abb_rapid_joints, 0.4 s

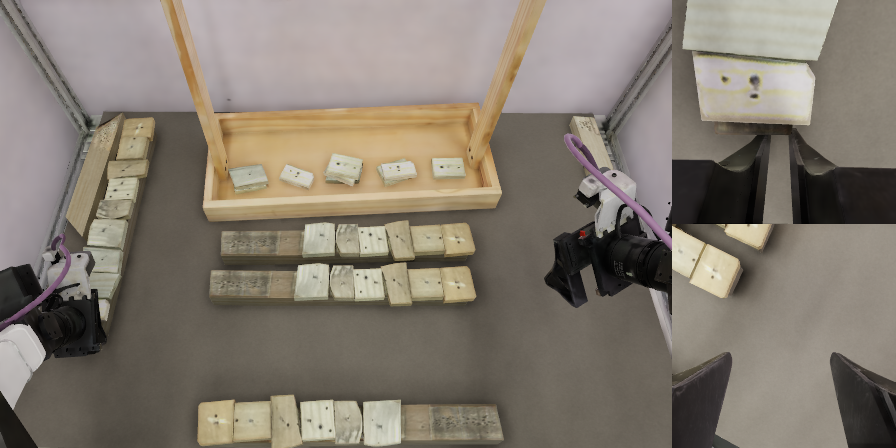R joints -18 73 65 -47 -31 -38, 312 -331 197, 60 35 -72, 50 -86 0, 80. L joints 30 81 36 -18 13 22, 253 420 30, 49 2 -87, 7 -100 2, 16. Camera -20 6 875, 51 1 -86, 1 -100 -1
T_ROB_R: MoveAbsJ [-17.7,73.1,64.6,-47.2,-30.9,-38.4], vmax, fine, tool0;
T_ROB_R: g_MoveTo 80.2;
T_ROB_L: MoveAbsJ [29.7,80.9,36.2,-17.7,13.3,21.8], vmax, fine, tool0;
T_ROB_L: g_MoveTo 15.9;

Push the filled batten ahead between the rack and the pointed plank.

T_ROB_R: g_MoveTo 80.3;
T_ROB_L: MoveAbsJ [29.5,81.1,36.9,-16.6,12.7,21.3], vmax, fine, tool0;
T_ROB_L: g_MoveTo 15.5;
